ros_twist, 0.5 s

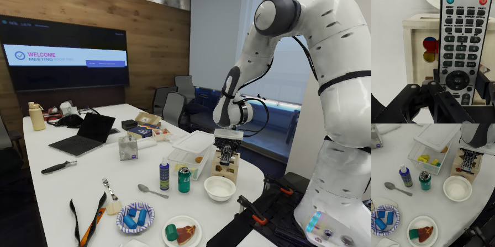R 472 -171 161, 1 -8 -100, 87 49 -3, 49. Camera -35 584 637, 71 -63 -33, -66 -75 2

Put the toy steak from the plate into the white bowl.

twist: {linear: {x: -0.001, y: -0.001, z: 0.000}, angular: {x: -0.01, y: 0.00, z: 0.00}}
gripper: {position: 0.064}
